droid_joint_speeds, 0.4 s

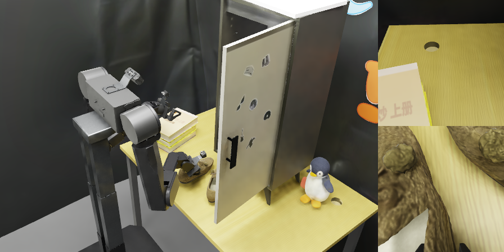R joints -6 6 44 -87 -28 -50 37, 382 -60 68, 60 4 -80, -15 -97 -17, 21. L joints -2 -6 2 112 5 0 -42, 443 233 280, 93 1 -37, 0 -100 -2, 99. Camera -552 -1254 1394, 49 66 -56, 80 -59 0

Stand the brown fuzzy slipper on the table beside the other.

[0.00, -0.01, -0.03, -0.01, 0.00, 0.02, 0.00, 0.62, 0.00, 0.00, 0.00, 0.00, 0.00, 0.00, 0.00, 0.01]
